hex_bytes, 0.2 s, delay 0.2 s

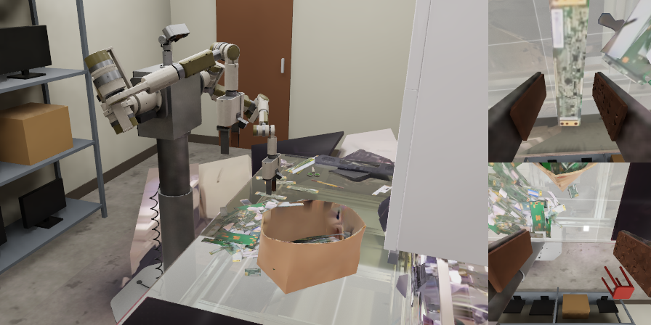R -46 457 1408, -3 100 -3, -32 -3 -95, 84. L 130 876 2012, 0 100 0, -43 0 -90, 47. Camera 906, 0 34 94, 100 0 0

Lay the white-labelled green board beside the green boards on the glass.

8008008008008008000007F9805812800800800724
